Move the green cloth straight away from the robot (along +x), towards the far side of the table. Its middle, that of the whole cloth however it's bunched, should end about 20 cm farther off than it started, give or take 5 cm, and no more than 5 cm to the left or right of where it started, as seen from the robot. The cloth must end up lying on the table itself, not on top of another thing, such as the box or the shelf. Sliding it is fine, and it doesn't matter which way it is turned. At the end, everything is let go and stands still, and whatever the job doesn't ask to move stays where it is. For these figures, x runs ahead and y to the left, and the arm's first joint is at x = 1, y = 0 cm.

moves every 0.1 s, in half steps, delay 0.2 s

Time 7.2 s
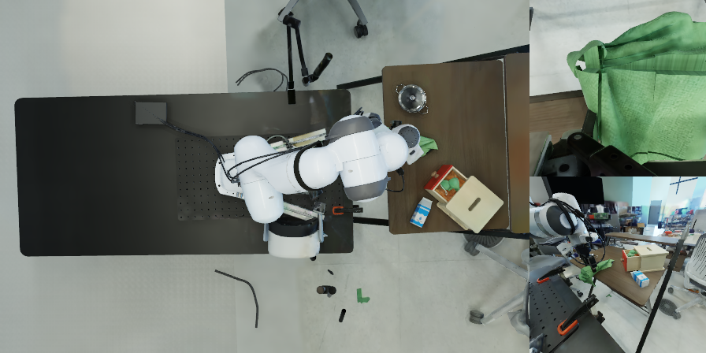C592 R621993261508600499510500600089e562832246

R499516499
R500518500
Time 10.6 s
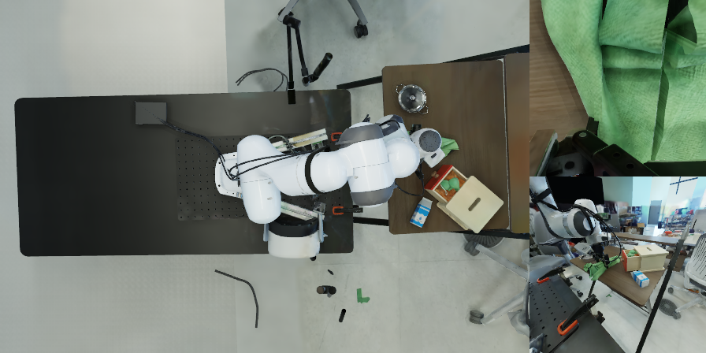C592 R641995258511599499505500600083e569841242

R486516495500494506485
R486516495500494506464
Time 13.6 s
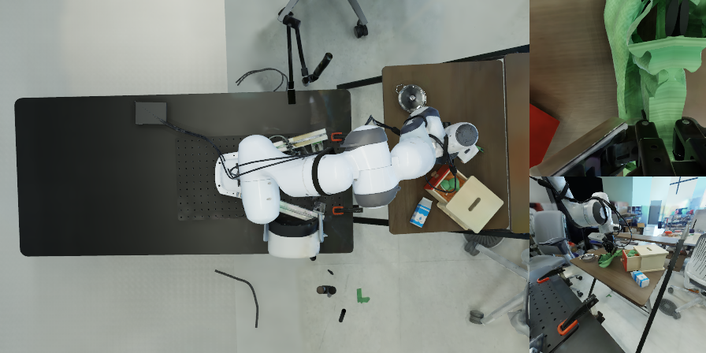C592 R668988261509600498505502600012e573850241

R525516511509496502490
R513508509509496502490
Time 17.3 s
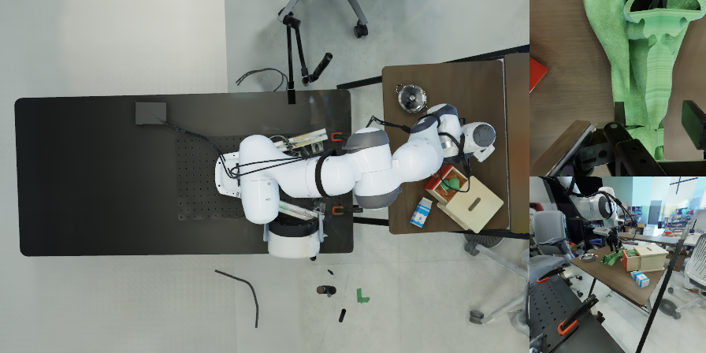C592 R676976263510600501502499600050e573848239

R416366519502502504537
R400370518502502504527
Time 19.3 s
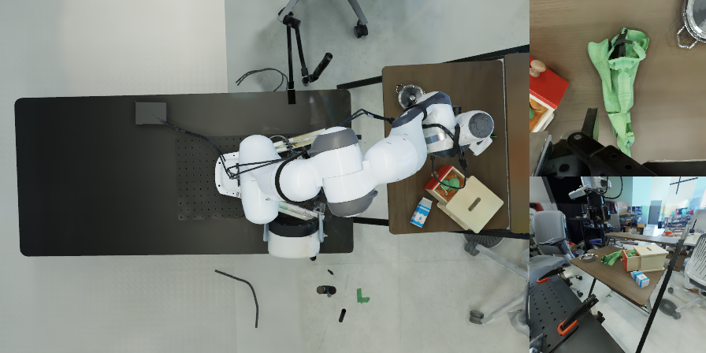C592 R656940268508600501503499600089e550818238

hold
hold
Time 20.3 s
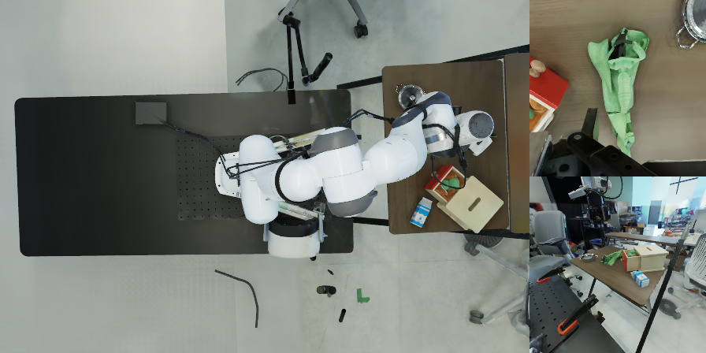C592 R655940268508600501503498600089e550818238

hold
hold
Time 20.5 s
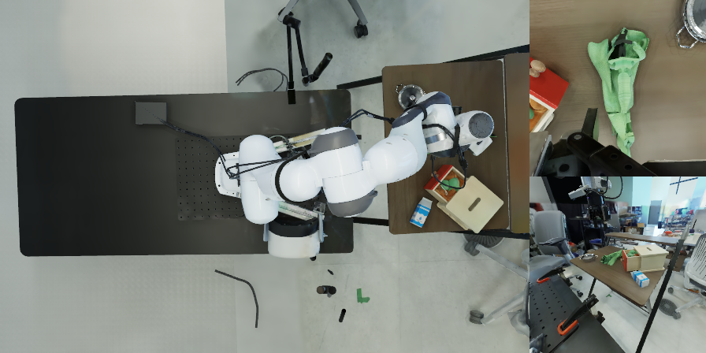C592 R655940268508600501503498600089e550818238

done
